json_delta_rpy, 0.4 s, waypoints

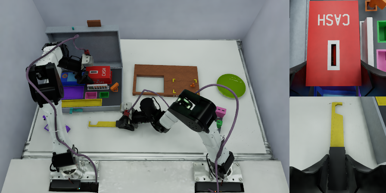R 220 125 22, 0 95 -32, 100 0 0, 30. L 459 281 79, 9 -80 -59, -100 -6 -6, 72. Camera -166 6 976, 49 0 -87, 1 -100 0

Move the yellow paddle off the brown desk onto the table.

{"right": {"position": {"x": 0.0, "y": 0.1, "z": 0.2}, "rotation": {"roll": 0.1, "pitch": 0.0, "yaw": 0.0}, "grip": 0.18}, "left": {"position": {"x": 0.4, "y": -1.6, "z": -5.2}, "rotation": {"roll": -1.0, "pitch": 0.7, "yaw": -0.1}, "grip": 0.67}}
